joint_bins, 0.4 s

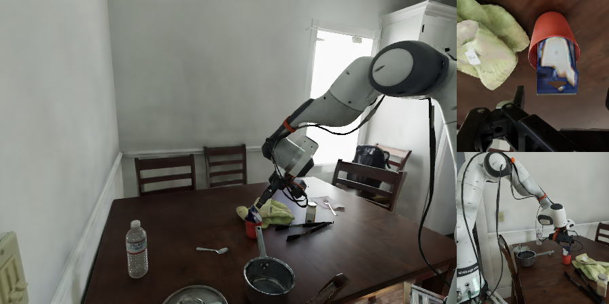R joints -23 21 4 -123 59 163 -85, 609 -220 169, 49 10 -87, -20 98 0, 86. Camera 175 569 590, 60 -77 -22, -78 -62 3

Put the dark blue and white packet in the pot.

126 149 136 142 137 137 118 248
